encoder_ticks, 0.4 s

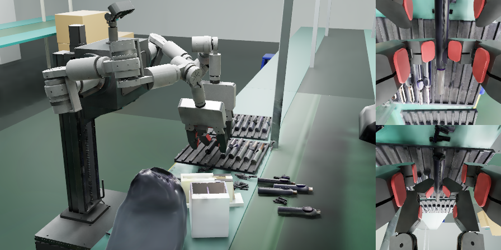R joints 11 82 -6 -76 -62 -59 -31, 423 29 106, -4 56 -83, -100 -4 2, 106. L joints -156 -114 145 -66 -47 116 16, 427 89 87, 1 -1 -100, -100 2 -1, 3. Camera 935 -1681 852, -32 88 -34, 94 34 0
2173,2982,1980,1187,1347,1381,1701,106,270,754,3703,1301,1511,3367,2235,3

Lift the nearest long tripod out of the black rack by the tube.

2167,2992,1970,1189,1337,1392,1712,80,270,754,3703,1301,1511,3367,2235,0
